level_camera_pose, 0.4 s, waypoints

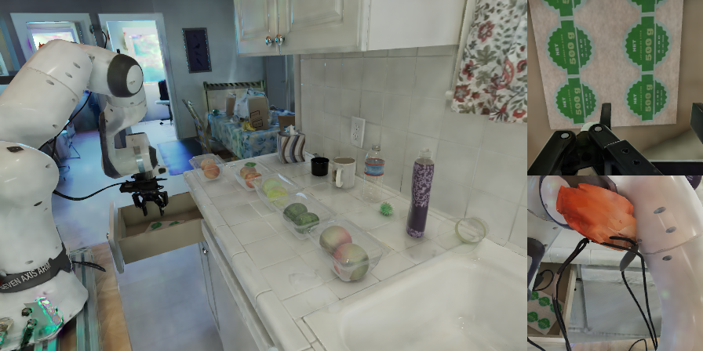R -497 602 1093, 1 100 0, -100 1 5, 67. Camera 489, -2 38 92, 100 6 0
R376650523501600500400501505067

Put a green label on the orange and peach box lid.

R374658525500600500400500503068
